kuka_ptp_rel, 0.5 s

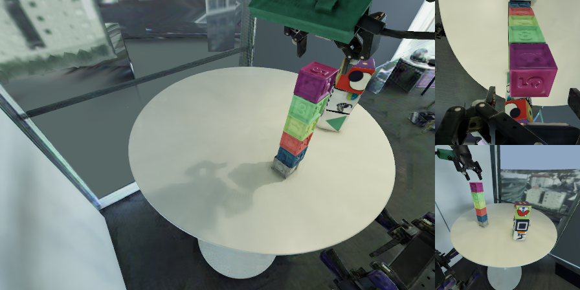R joints 16 -5 2 -119 -25 109 111, 518 62 335, 7 -40 -91, 99 16 1, 88. Camera 294 433 518, 59 -35 -72, -53 -85 -2

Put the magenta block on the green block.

PTP_REL {A1 0.16, A2 -13.59, A3 1.64, A4 -11.66, A5 1.46, A6 -2.23, A7 0.29}
GRIP(87.6)
